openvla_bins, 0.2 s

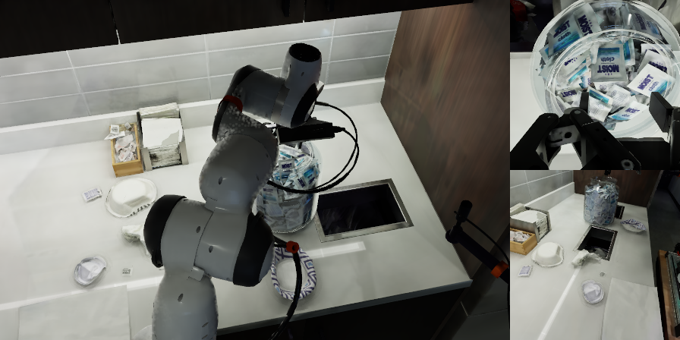R 84 -63 1401, -6 55 83, -98 12 -15, 63. Camera 1322, 0 -64 -77

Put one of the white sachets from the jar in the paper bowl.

128 132 135 121 129 123 169
